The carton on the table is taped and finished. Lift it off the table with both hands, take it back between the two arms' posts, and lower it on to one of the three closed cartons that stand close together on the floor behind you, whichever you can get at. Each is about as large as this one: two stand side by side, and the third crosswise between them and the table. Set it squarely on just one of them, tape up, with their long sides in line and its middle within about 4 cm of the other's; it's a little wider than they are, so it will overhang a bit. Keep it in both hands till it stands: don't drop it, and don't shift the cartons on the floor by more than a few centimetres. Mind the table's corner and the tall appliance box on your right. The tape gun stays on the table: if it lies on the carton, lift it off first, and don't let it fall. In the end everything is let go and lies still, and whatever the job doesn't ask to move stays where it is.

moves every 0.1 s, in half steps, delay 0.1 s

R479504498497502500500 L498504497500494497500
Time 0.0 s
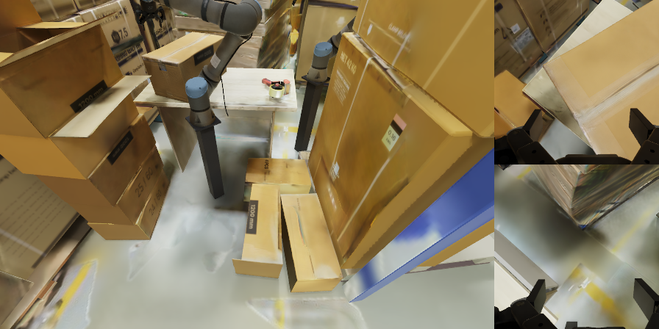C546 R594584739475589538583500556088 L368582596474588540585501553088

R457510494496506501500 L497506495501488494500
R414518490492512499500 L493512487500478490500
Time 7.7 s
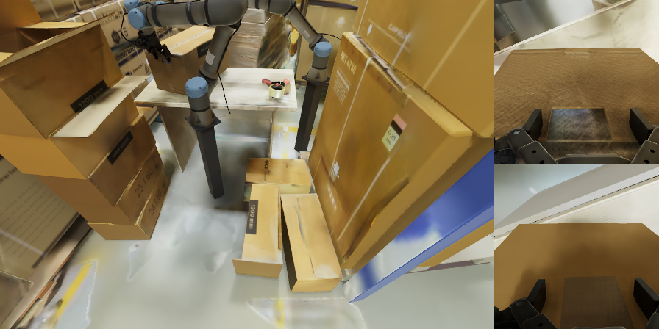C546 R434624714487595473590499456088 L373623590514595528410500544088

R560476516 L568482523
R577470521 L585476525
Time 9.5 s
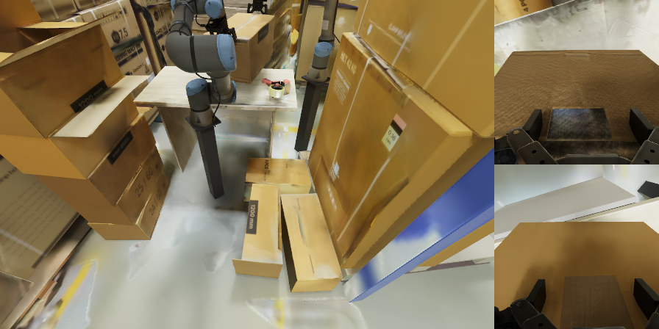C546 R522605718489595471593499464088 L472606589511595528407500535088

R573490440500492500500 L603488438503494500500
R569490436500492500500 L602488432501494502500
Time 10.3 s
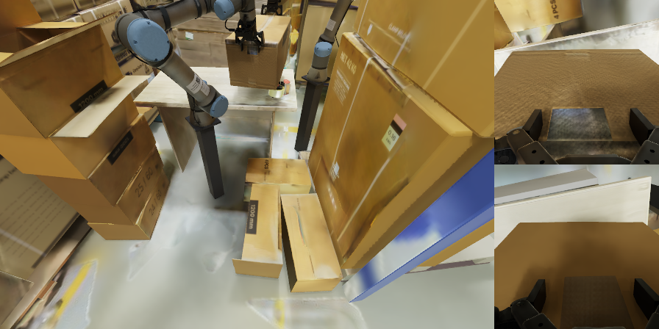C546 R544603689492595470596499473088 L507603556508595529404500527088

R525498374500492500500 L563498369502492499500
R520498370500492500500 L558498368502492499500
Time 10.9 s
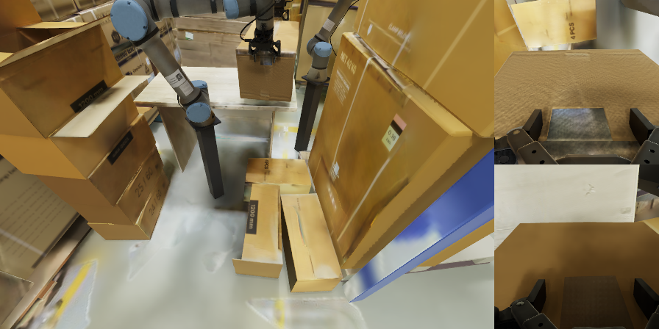C546 R548604653494595470598499480088 L521604518506595530402499520088

R489500358498492501500 L522500359502494499500
R485502356498492501500 L519500358502494499500
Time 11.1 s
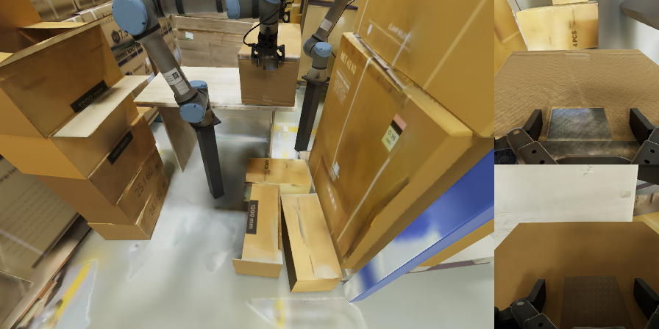C546 R548604644495595470598500481088 L522604509505595530402500518088

R480502355500494500500 L511500357501494502500
R476502353500494500500 L506500358502492499500
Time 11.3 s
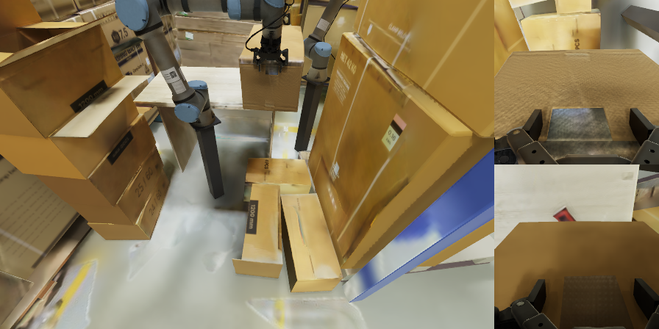C546 R546604628495595470599500484088 L524604492505595530401500516088

R472500355 L502500358502494499500
R471498356498494501500 L499502361502494499500
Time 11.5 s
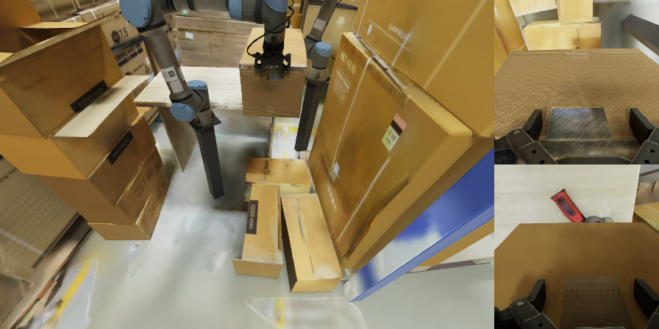C546 R543605615496595470599499486088 L524604479504595530401500514088

R472498375 L494500379
R474498391498494501500 L494500396500496500500
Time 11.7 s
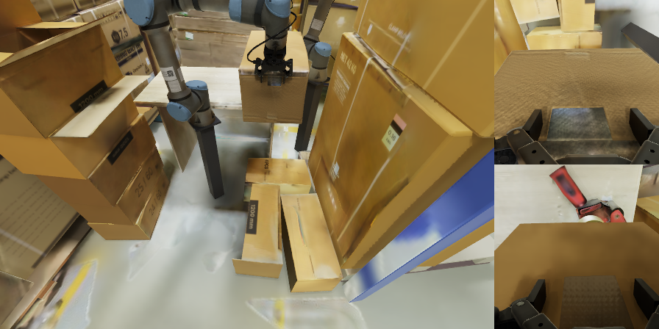C546 R541605603497595470599500487088 L523604466504595530401500513088

R480498421 L494500426
R485496437 L496500444500496500500
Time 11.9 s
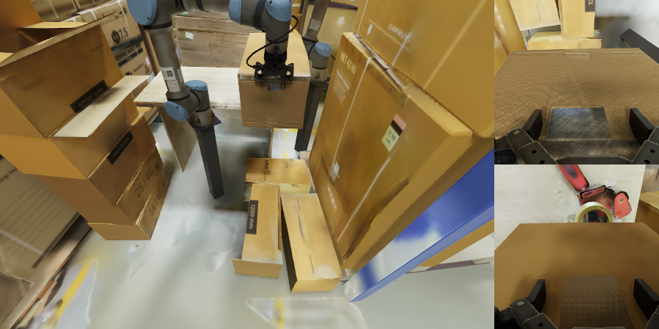C546 R539605595497595470599500489088 L523605458504595530401500512088

R491496467 L499500474
R496496483 L502498489
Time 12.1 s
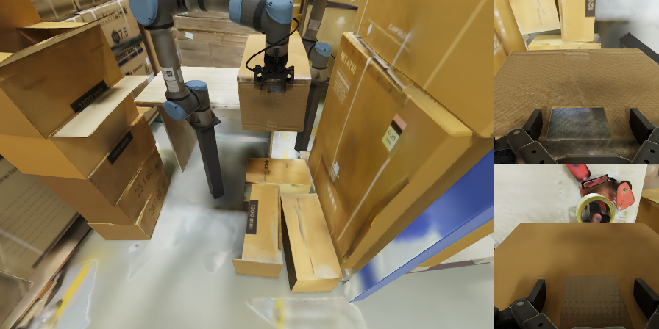C546 R538605591497595470599500489088 L522605454503595530401500511088

R499496496
R499496496
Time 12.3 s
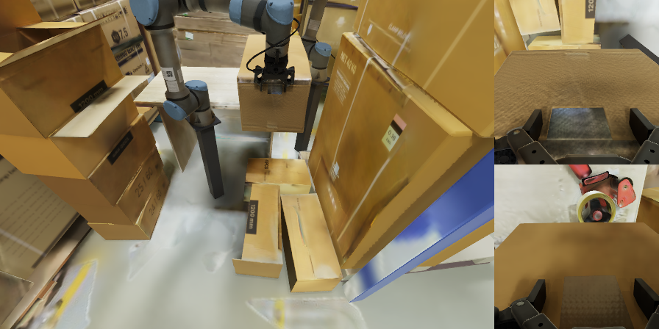C546 R538605591497595470599500489088 L523605454503595530401500511088

R499496496
R499496496
R499496496
R499496496
R499496496
R499496496
R499496496
R499496496
R499496496
R498496480 L499500488
R495496462 L497500472
R493496431 L494500440
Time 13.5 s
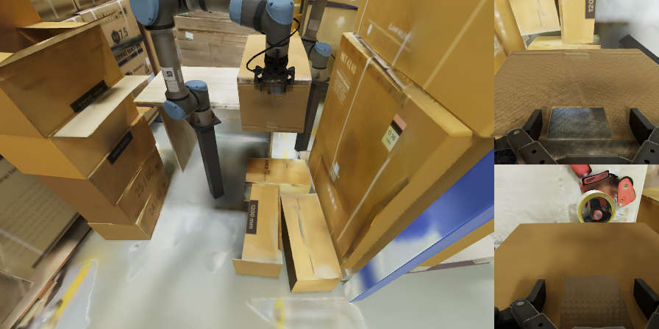C546 R538605589497595470599500489088 L522605452503595530401500511088

R490496414 L493498421
R489496385 L489500392
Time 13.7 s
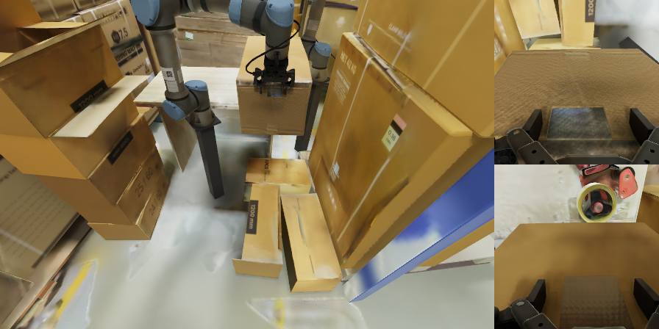C546 R537605582497595470599500489088 L521605445503595530401500511088

R486498370 L487502379
R485500358 L485504366
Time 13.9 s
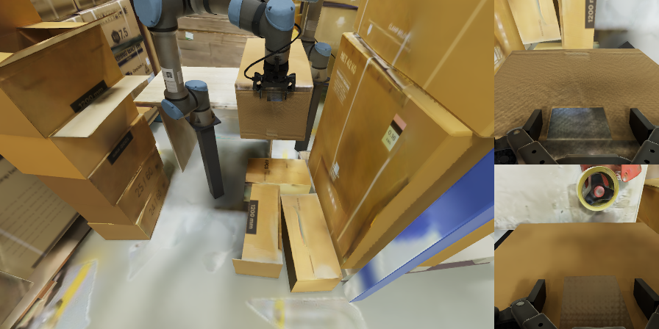C546 R536605574497595470599500489088 L520605437503595530401500511088

R484502357 L483506367
R485504356 L484508364
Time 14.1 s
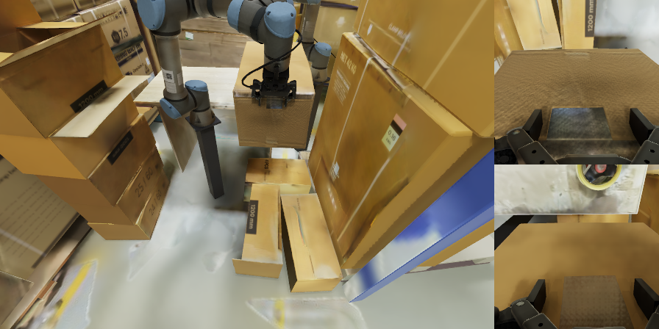C546 R534606558497595470599500489088 L519605421503595530401500511088

R485506356 L484512364
R485512356 L485518366
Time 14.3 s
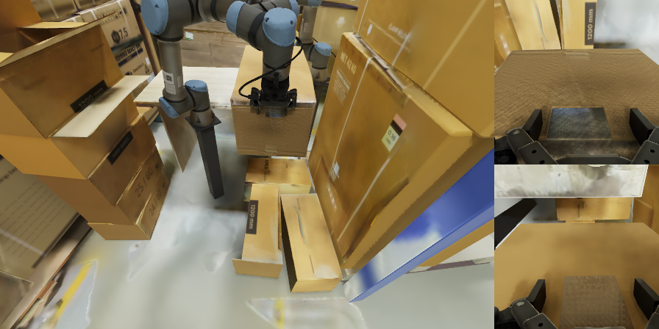C546 R533607545497595470599500489088 L517606409503595530401500511088

R484518357 L485522366503502500500
R485528358 L484532368
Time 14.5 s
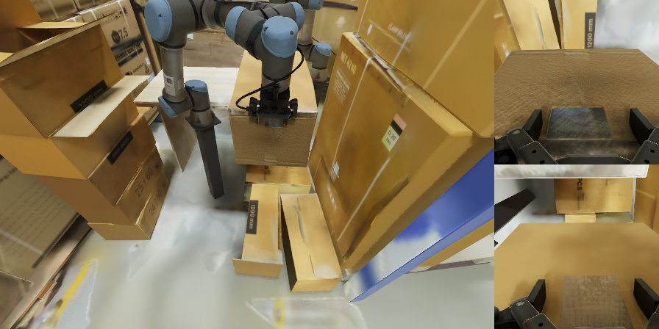C546 R531609533497595470599500489088 L515608396503595530401500511088

R486534360 L486540370
R487552369 L486558377
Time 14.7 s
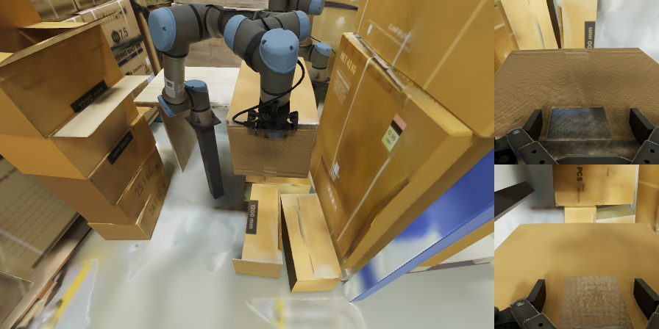C546 R530612520497595470599500489088 L514611384503595530401500512088

R488562373 L487568382
R489584392 L488590401
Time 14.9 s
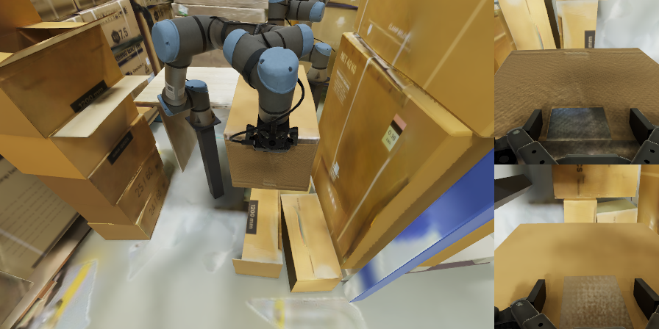C546 R529618509497595470599500489088 L513617372503595530401500512088

R489596402 L490602411
R494616426 L492620434
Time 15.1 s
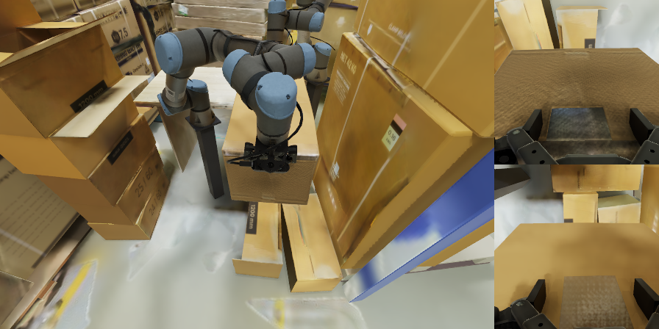C546 R528627500497595470599500489088 L511626364503595531401500512088

R495622437 L495628445
R497630458 L496636466
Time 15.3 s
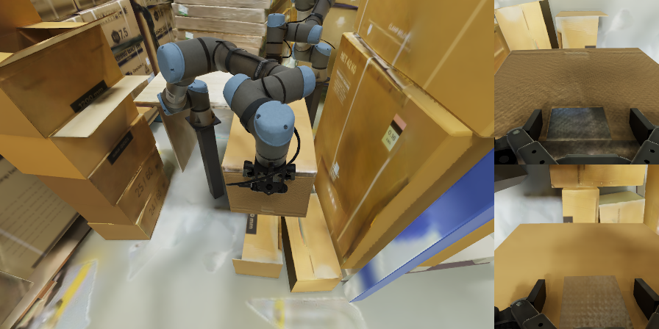C546 R527638495497595470599500489088 L511638358503595530401500512088

R496634466 L499640474
R499636478 L498642487
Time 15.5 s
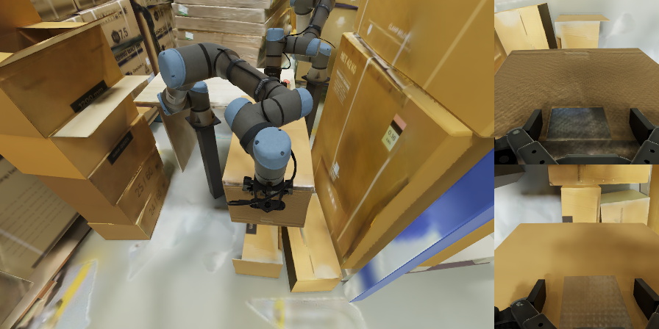C546 R527651492497595470599500489088 L510650355503595530401500512088

R500638483 L501644492
R500634490 L500640497
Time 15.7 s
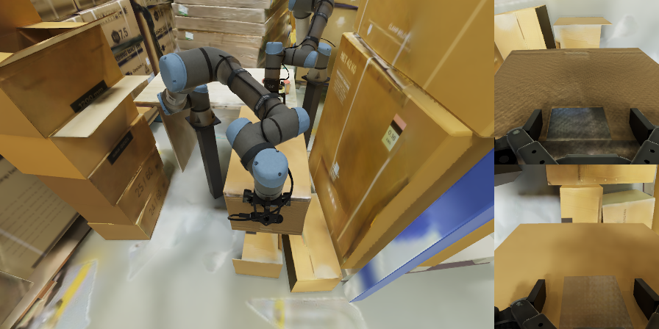C546 R527664490497595470599500489088 L510663354503595530401500512088

R500632493 L500638500
R501612494 L500620503
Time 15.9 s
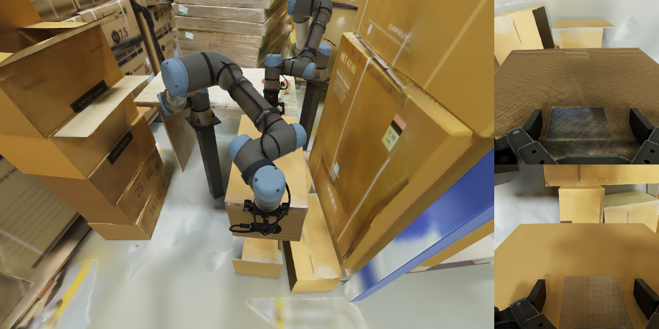C546 R526676490497595470599500489088 L510675353503595530401500512088

R501598494 L501606504
R501568494 L501574504
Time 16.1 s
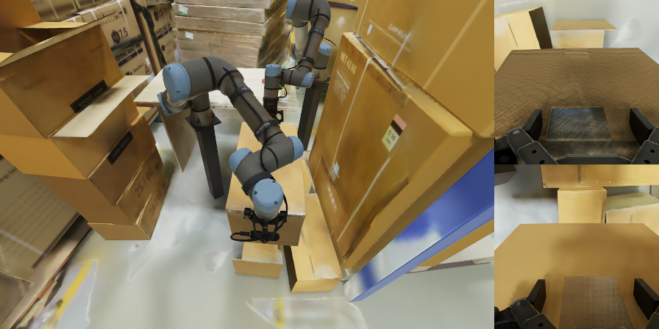C546 R527684490497595470599500489088 L510683353503595530401500512088

R499550496 L501558504
R501522494 L501530504
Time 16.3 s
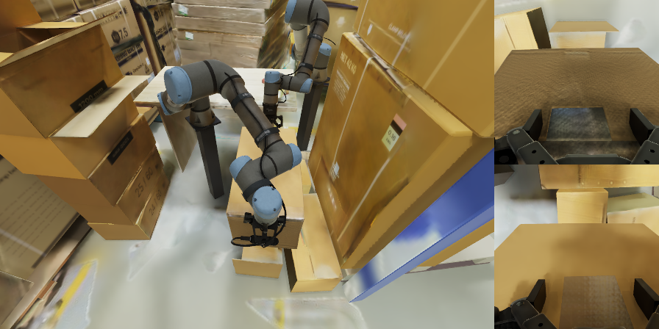C546 R527690490497595470599500489088 L510689353503595530401500512088

R501506494 L501516504
R502496496 L501504504
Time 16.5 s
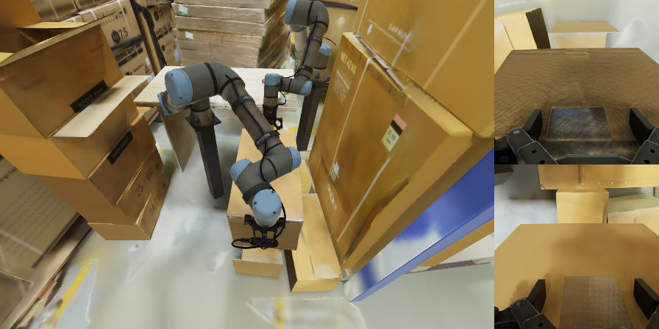C546 R527693490497595470599500489088 L510692353503595530401500512088

R500494497 L501504504
R499494496 L501504504
R499494496 L501502504
R499494496 L501502504
R499494496 L501502504
R499494496 L501504504
R499494496 L501504504
R499494496 L501502504
R499494496 L501502504
R499494496 L501502504
R495510496 L500518507
R492526499 L499534508
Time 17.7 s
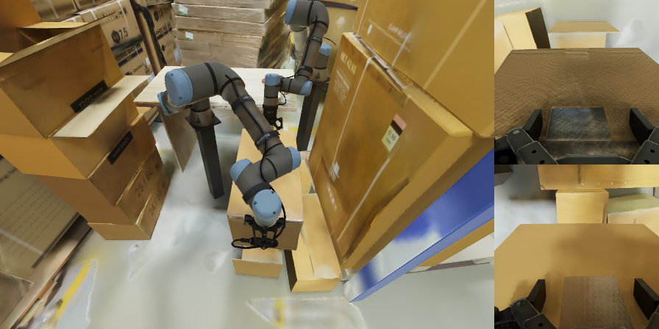C546 R527693490497595470599500489088 L510692353503595530401500512088

R486554500 L495566511
R484570502 L495584511502498499500
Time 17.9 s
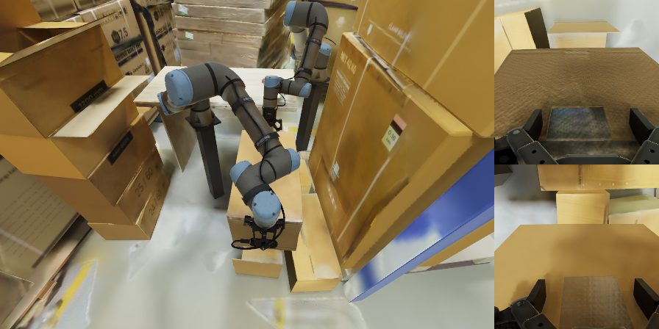C546 R526697490497595470599500489088 L510695354503595530401500512088

R482596503 L494608512
R482608503498498501500 L494616512
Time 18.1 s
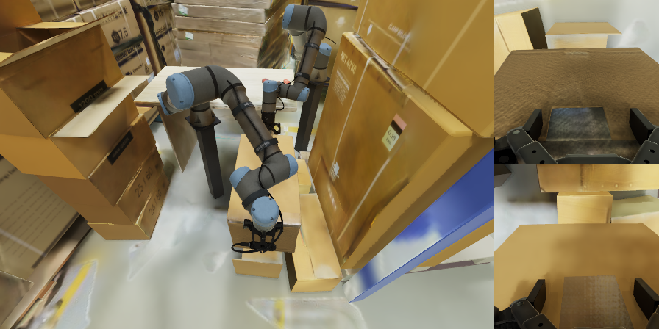C546 R524706491497595470599500489088 L509705354504595530401500511088

R485618503 L492626513501498502500
R487616502 L494626512
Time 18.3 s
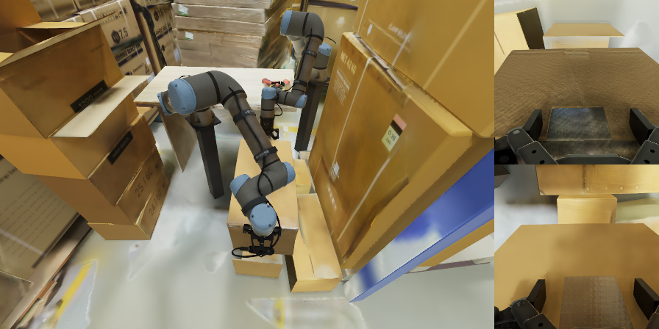C546 R523718492497596471599500489088 L509716355504595530401500511088

R492612499 L495624511
R492608499 L497618510
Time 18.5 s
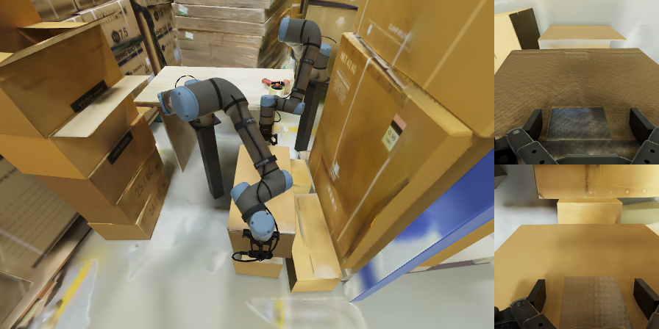C546 R522729493497596471599500489088 L508728356503595530401500510088

R495594496 L497602507
R495580496 L499590506
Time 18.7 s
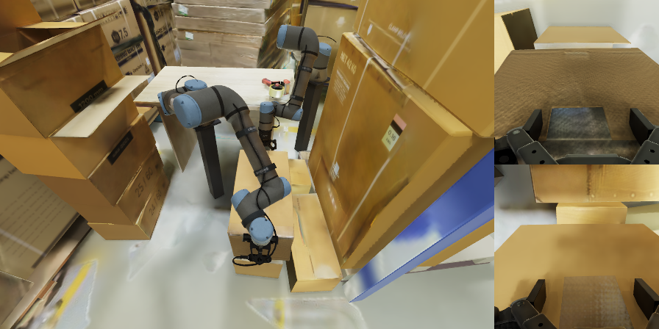C546 R522736493497596471599500489088 L508735356503595530401500510088

R498560494 L501570504
R497550495 L501560504
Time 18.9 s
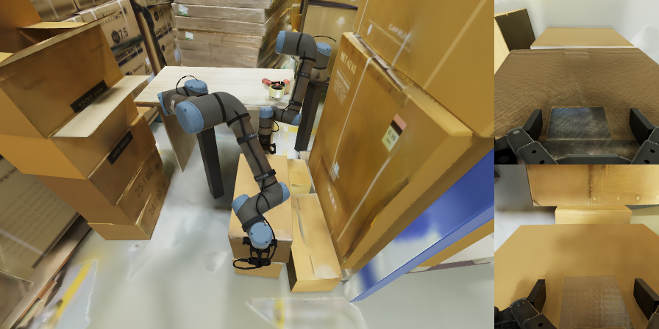C546 R522745493497596471599500489088 L508744356503595530401500510088

R498538494 L501548504
R497532492 L501542504
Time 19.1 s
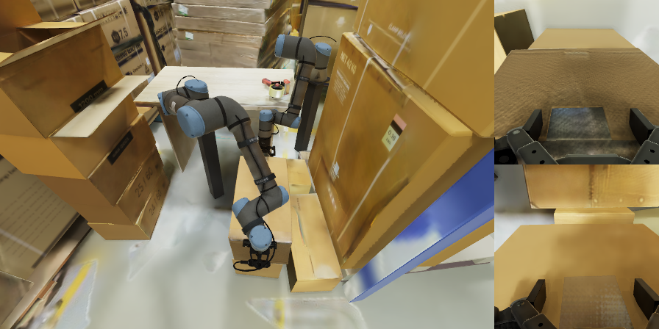C546 R522750493497596471599500489088 L508748356503595530401500510088

R498524494 L501534504
R497518492 L501528504
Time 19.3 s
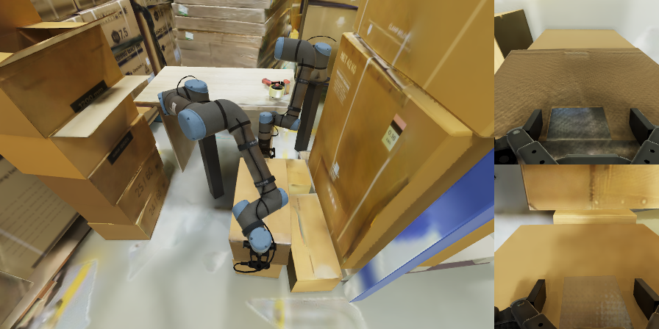C546 R522753493497596471599500489088 L508751356503595530401500510088

R498514494 L501524504
R497512492 L501520504
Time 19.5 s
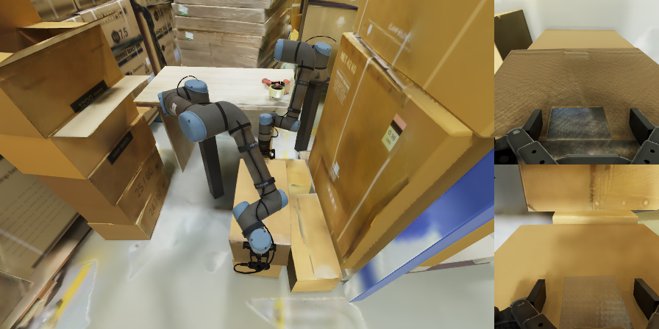C546 R522755493497596471599500489088 L508753356503595530401500510088

R498508494 L501520504
R497510495 L501520504
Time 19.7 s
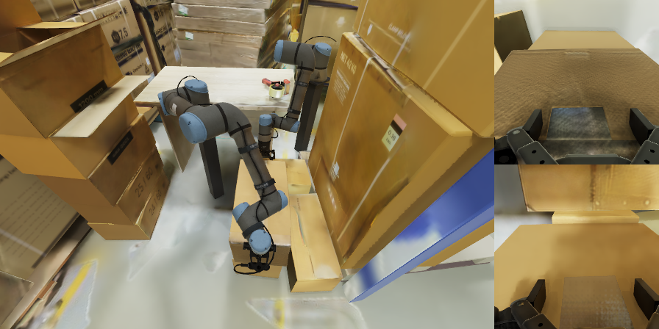C546 R521756493497595470599500489088 L508754356503595530401500510088

R498506497 L500514507
R498502497 L499510508
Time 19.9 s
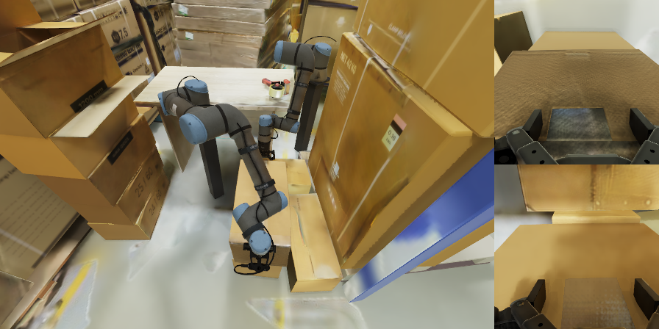C546 R521757493497595470599500489088 L508755356503595530401500510088

R499498496 L499508508
R500498497 L499506508
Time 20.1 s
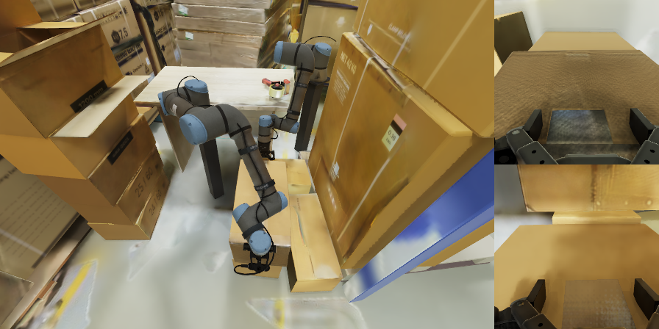C546 R521757493497595470599500489088 L508756356503595530401500510088

R500498497 L499506508
R500498497 L499506508
L499506508
L499506508
L499506508
L500506507
L500506507
L500506507
L500506507
R501494512503498500500 L498502494498500501500
R503490525507498500500 L496498478496500501500
R504462534512498499500 L496470471488500501500
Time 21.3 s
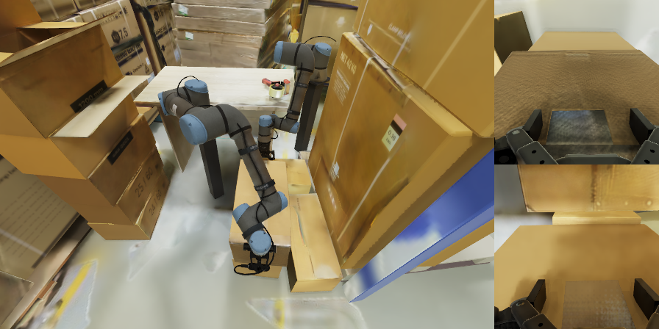C546 R522756495497596472600500490088 L508755355502596529401500510088

R501434529513500498500 L495442469486500500500
R500408520513500498500 L496414481487500502500
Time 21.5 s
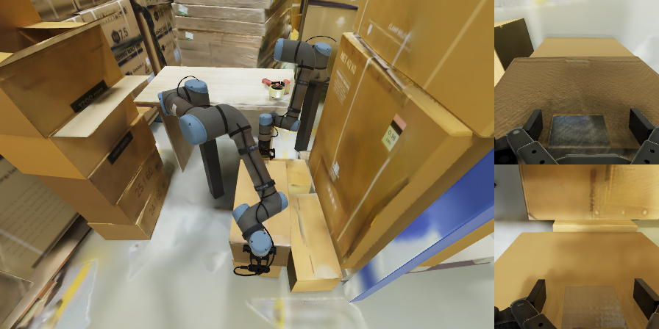C546 R522751497498597476600500490088 L507751352502597525401500510088

R499404513512500499500 L501402484488500501500
R499406508507500500500 L501406492491500501500
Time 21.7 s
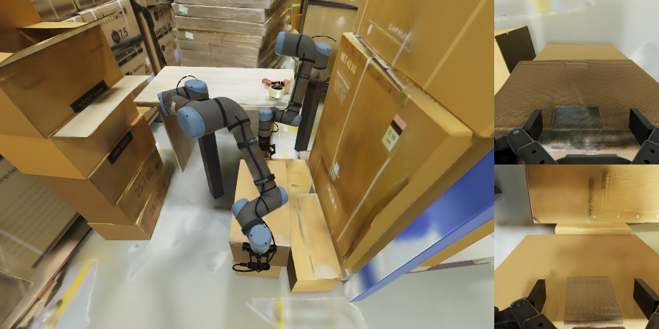C546 R522745499498598479599500490088 L507745351502598522401500510088

R501412504506500501500 L501412494493500500500
R500432503 L501434494
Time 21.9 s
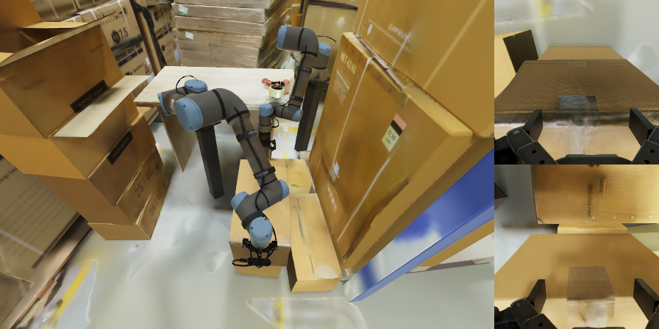C546 R522735499498598482600500490088 L507735350501598519401500510088

R498448501 L500450497
R500474500 L499476498
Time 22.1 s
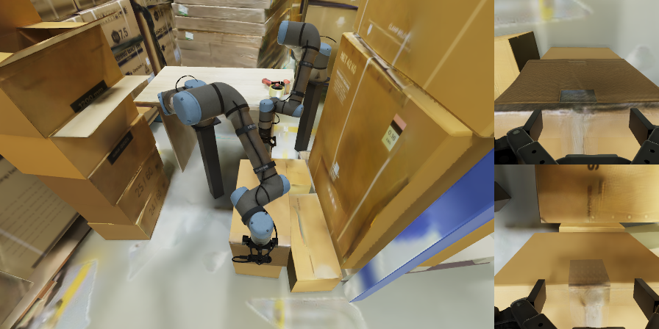C546 R522730499498598482599500490088 L507730350501598518401500510088

R500486500 L499486498
hold
